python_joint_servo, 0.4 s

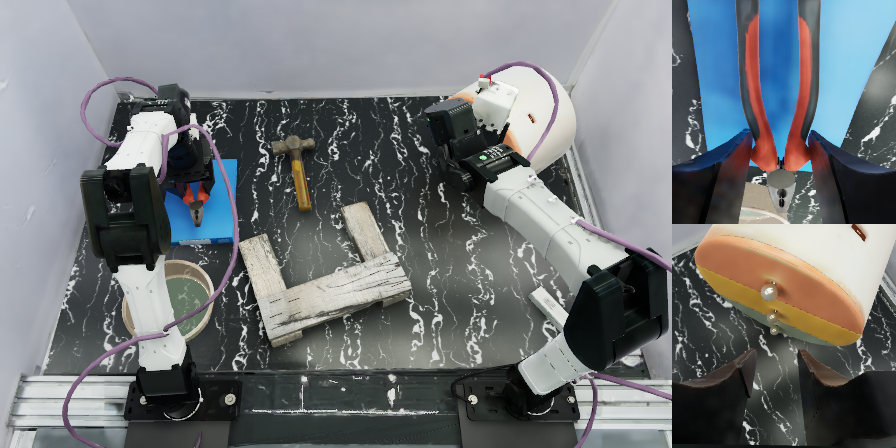R joints 27 89 75 -29 47 34, 408 -220 234, 78 -43 -45, -48 -88 1, 39. L joints 4 123 101 -56 -3 -6, 427 338 62, 21 6 -98, 21 -98 -2, 49. Camera -172 33 944, 50 0 -86, 1 -100 0
right.servo_j([0.468, 1.560, 1.318, -0.508, 0.828, 0.591])
right.gripper.move(0.039)
left.servo_j([0.068, 2.146, 1.759, -0.978, -0.050, -0.113])
left.gripper.move(0.049)

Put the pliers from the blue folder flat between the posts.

right.gripper.move(0.040)
left.servo_j([0.054, 2.083, 1.801, -1.028, -0.055, -0.136])
left.gripper.move(0.006)
